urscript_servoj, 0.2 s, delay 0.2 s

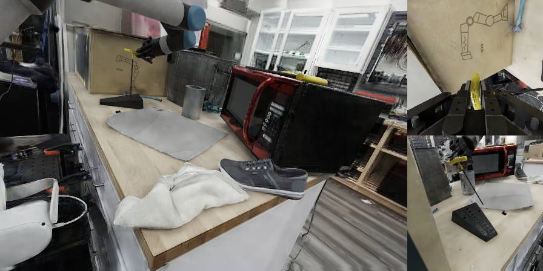R joints -173 -51 53 -49 -28 -23, 609 426 257, -42 84 -36, -20 -46 -86, 14. Camera 240 -592 301, 61 70 -37, 79 -58 18
servoj([-3.0238, -0.8955, 0.9164, -0.8626, -0.4930, -0.3963])
rq_move(214)

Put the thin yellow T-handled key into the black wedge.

servoj([-3.0075, -0.8079, 0.8783, -0.4671, -0.3439, -0.7591])
rq_move(255)
